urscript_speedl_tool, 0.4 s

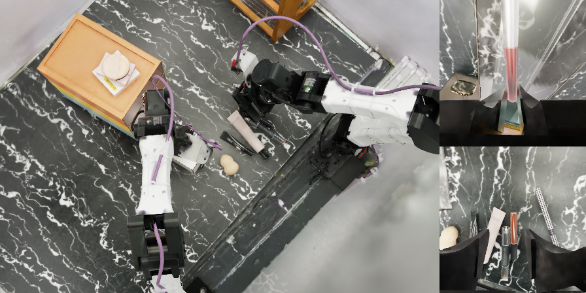R 72 1188 363, -60 76 23, 54 18 82, 56. L -144 1216 281, 11 99 12, -30 15 -94, 14. Camera 1264, 0 98 20, 100 0 0

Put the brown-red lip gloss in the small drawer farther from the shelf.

speedl(in_tool([0.000, 0.000, 0.000, 0.00, 0.00, 0.00]), a=5) # right
rq_move(105) # right
speedl(in_tool([0.000, 0.000, 0.005, 0.00, 0.01, -0.01]), a=5) # left
rq_move(255) # left
